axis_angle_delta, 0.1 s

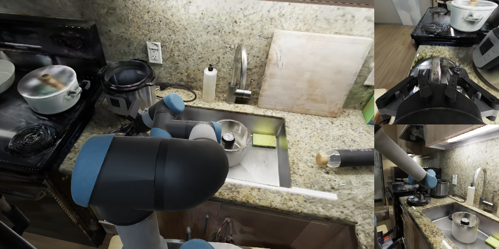R 405 368 104, -4 74 -67, 100 6 0, 54. Camera -195 -13 849, 68 14 -72, 20 -98 -1

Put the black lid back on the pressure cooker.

position: -0.3 0.8 -0.9; rotation: 0.11 0.98 -0.16 0.5
